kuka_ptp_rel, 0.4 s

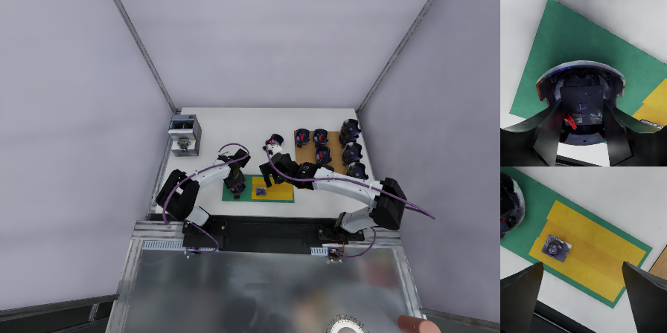R joints 61 83 62 -30 18 26, 214 -4 149, 57 37 -73, 50 -87 -5, 87. L joints -34 84 45 -40 -15 -62, 216 179 38, 30 12 -95, 48 -88 4, 40. Camera -182 57 966, 47 5 -88, 4 -100 -3

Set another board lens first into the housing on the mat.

R: GRIP(87.4)
L: PTP_REL {A1 -0.02, A2 0.29, A3 0.29, A4 -0.40, A5 -0.05, A6 -0.05}
L: GRIP(55.7)
